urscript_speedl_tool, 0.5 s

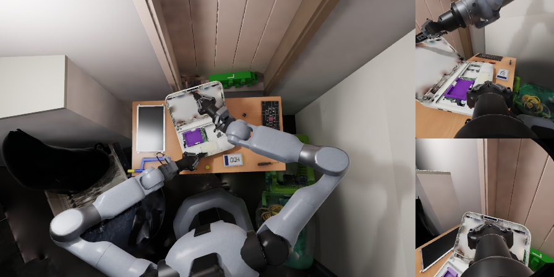R -72 1174 366, -64 35 69, 74 1 68, 0. L -12 1310 110, 77 50 40, 47 0 -89, 0. Camera 1363, 0 99 14, 100 0 0

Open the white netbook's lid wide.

speedl(in_tool([-0.009, 0.008, 0.023, 0.00, 0.01, 0.00]), a=5) # right
rq_move(255) # right
speedl(in_tool([0.000, 0.001, 0.000, 0.00, 0.00, 0.00]), a=5) # left
rq_move(255) # left
